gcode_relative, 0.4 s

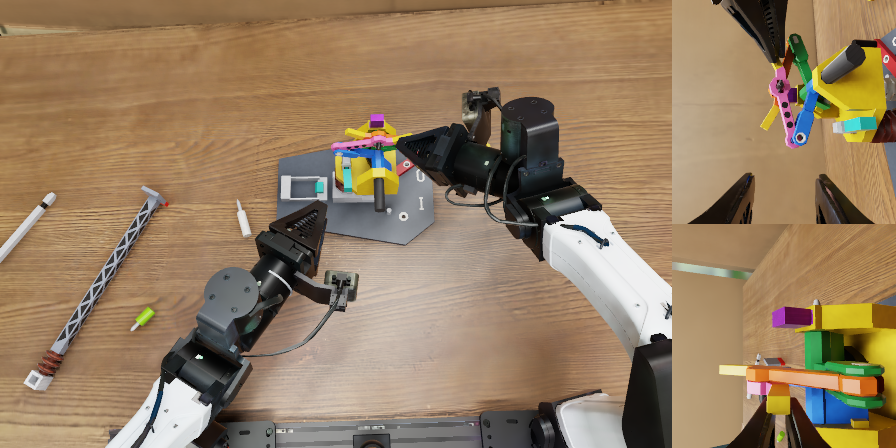R 386 -55 197, 50 77 -39, -3 -44 -90, 8. L 283 67 209, 82 -55 -17, -17 5 -98, 32. Camera 34 27 900, 33 2 -94, -4 -100 -4

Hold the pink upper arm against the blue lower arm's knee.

T1 G91 G1 X0.5 Y0.2 Z-0.4 A-0.3 B-0.2 C0.0 S0.0
T2 G91 G1 X0.0 Y0.0 Z0.0 A0.0 B0.0 C0.0 S31.3
